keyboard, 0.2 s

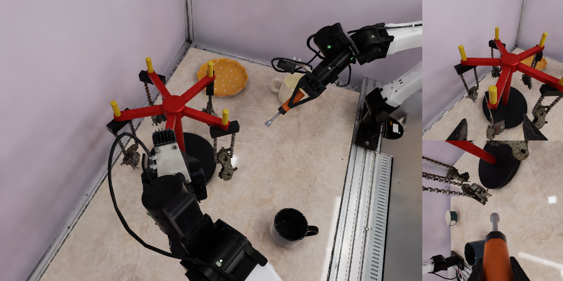R 230 669 567, -68 61 -41, 27 73 63, 24. L -80 513 292, -27 33 90, 96 1 29, 54. Camera 885, 0 83 55, 100 0 0

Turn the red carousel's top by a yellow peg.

R> r1 s1 x24 L> a6 r3 w2
